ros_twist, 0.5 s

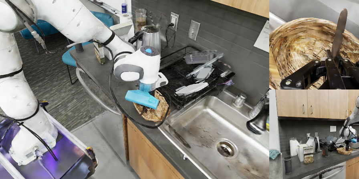R 375 -361 154, 0 1 -100, -21 98 0, 11. Camera -109 -656 851, 57 43 -70, 59 -80 0

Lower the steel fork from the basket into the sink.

twist: {linear: {x: -0.025, y: -0.036, z: 0.125}, angular: {x: 0.02, y: -0.06, z: 0.11}}
gripper: {position: 0.000}
